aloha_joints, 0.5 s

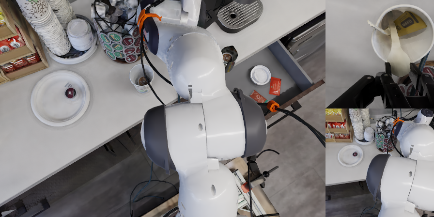R joints -19 29 -7 -102 13 137 -49, 627 -282 133, 14 3 -99, -25 97 0, 33. Camera 163 25 1086, 23 -13 -96, -49 -87 0
[-0.339, 0.507, -0.119, -1.772, 0.220, 2.389, -0.847, 0.38]

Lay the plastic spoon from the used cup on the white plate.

[-0.324, 0.456, -0.130, -1.681, 0.191, 2.245, -0.803, 0.35]
